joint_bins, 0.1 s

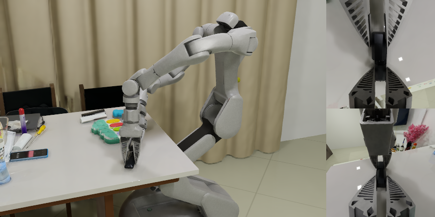R joints -64 -33 -43 -100 24 -30 28, 536 109 43, 37 78 -50, 90 -43 -1, 34. L joints -14 25 131 -81 -18 26 -57, 577 205 19, 10 20 -97, -90 44 0, 39. Camera 969 1680 827, -33 -88 -34, -94 35 0

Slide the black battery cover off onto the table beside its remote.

133 129 128 137 128 131 132 61 128 128 128 128 128 128 128 68
